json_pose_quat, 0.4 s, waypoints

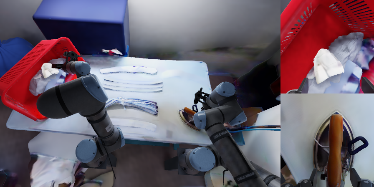R 281 -356 164, 0 0 -100, 90 -43 0, 57. L 525 609 222, 36 77 -52, 41 -63 -66, 87. Camera -90 32 1072, 47 1 -88, 6 -100 2
{"right": {"position": [0.281, -0.356, 0.164], "rotation": [0.000, 0.845, 0.535, -0.001], "gripper": 0.057}, "left": {"position": [0.525, 0.609, 0.222], "rotation": [0.413, -0.864, -0.113, -0.263], "gripper": 0.087}}

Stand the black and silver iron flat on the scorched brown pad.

{"right": {"position": [0.289, -0.355, 0.100], "rotation": [0.000, 0.855, 0.519, -0.001]}}
